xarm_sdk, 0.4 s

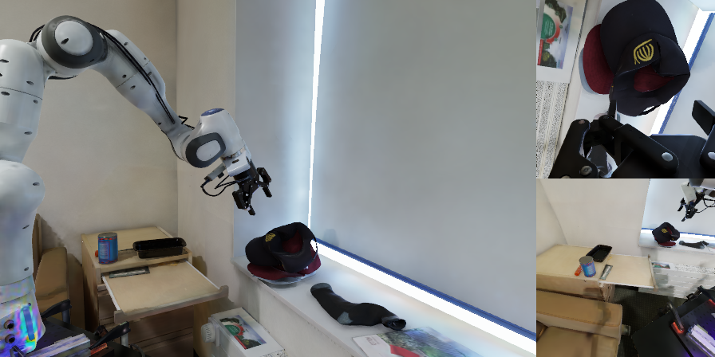R 618 -288 304, 49 -21 -85, 83 -20 53, 86. Camera -392 -827 531, 88 45 -12, 46 -89 3
arm.set_servo_cartesian([617.6, -288.3, 303.6, 148.0, 4.6, 73.7])
arm.set_gripper_position(850)

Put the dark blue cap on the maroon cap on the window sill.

arm.set_servo_cartesian([612.6, -287.0, 301.5, 149.1, 4.6, 72.9])
arm.set_gripper_position(849)
